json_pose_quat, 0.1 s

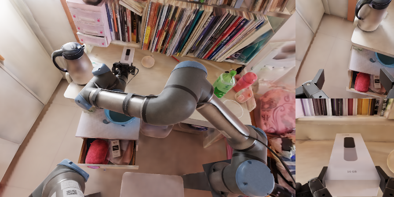R 740 18 72, 94 -24 -25, -24 -97 0, 75. L 376 447 416, 47 -2 -88, 1 -100 2, 88. Camera 57 42 770, 49 -15 -86, -17 -98 7
{"right": {"position": [0.740, 0.018, 0.072], "rotation": [0.076, 0.783, -0.095, 0.609], "gripper": 0.075}, "left": {"position": [0.376, 0.447, 0.416], "rotation": [0.010, 0.970, 0.007, 0.244], "gripper": 0.088}}

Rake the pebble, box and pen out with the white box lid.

{"right": {"position": [0.801, 0.000, 0.071], "rotation": [0.079, 0.783, -0.105, 0.609], "gripper": 0.035}}
